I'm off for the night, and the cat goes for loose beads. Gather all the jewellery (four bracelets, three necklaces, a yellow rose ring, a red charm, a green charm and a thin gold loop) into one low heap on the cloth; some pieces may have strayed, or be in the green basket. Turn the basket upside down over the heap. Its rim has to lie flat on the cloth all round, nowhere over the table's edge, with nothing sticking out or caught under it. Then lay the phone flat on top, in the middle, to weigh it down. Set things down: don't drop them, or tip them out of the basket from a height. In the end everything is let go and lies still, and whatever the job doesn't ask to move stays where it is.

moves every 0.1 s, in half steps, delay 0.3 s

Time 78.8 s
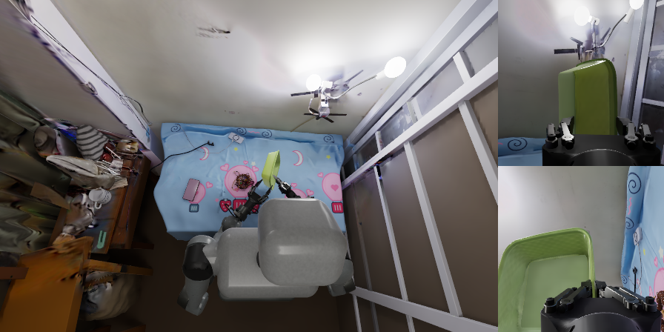C569 R531816359434487574486599505007e594783223 L523797343562490578576484437063e441778207

L500500500500500500460
hold
hold
hold
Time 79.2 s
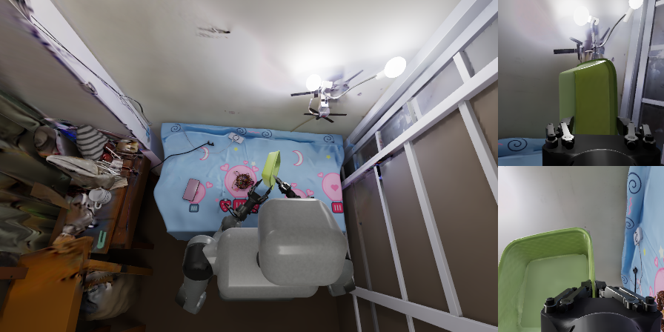C569 R531816359434487574486599505007e594783223 L523797343563490577576485437064e439778208

R500500500500500500532
R500502500500500500532
R527506491500500500526
R554510482500500500508 Le472500515
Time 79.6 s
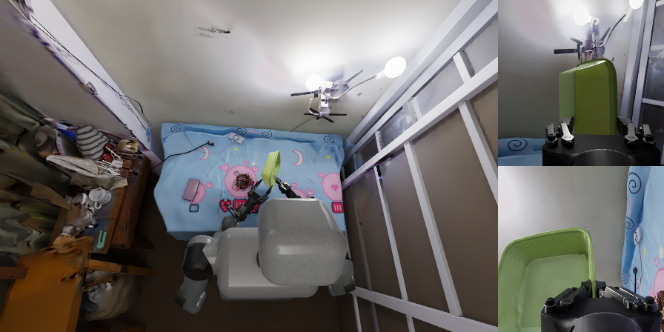C569 R531816359434487574486599505009e594782223 L523797343563490577576484437064e438778208

R593514474 Le468500517
R612512468
R624500467 L485504504511508509490
R627488466 L468512513524514521490
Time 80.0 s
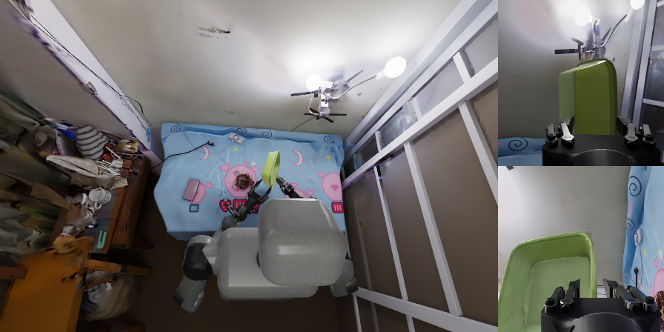C569 R537816357434485573484599506037e597781222 L523797343563490577576484437064e435778209

R612478470e584442489 L441522526538522534490
R597478475e585438495 L435526527546528541490
R567486477 L422530536549528546490
R552488484 L424528536551530546490
